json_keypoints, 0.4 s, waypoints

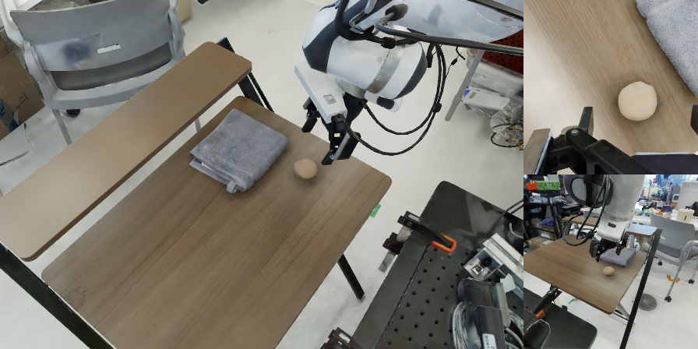R 591 -151 100, 20 31 -93, 86 -51 1, 89. Camera 330 372 812, 35 -46 -81, -79 -61 0
{"arm": {"points": [567.2, -189.0, 211.1, 544.0, -123.8, 98.9, 638.1, -179.1, 100.5]}}

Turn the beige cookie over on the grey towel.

{"arm": {"points": [568.4, -201.9, 181.2, 555.2, -134.5, 68.7, 635.7, -208.3, 68.0]}}
